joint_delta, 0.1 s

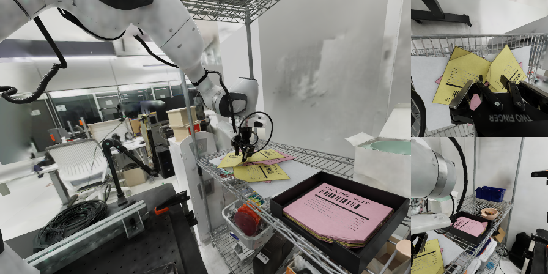R joints 18 49 3 -90 22 142 1, 658 281 69, -1 28 -96, 0 96 28, 56. Camera 308 -266 342, 32 92 -23, 92 -36 -16

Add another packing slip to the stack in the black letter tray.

R513536489537491504520501
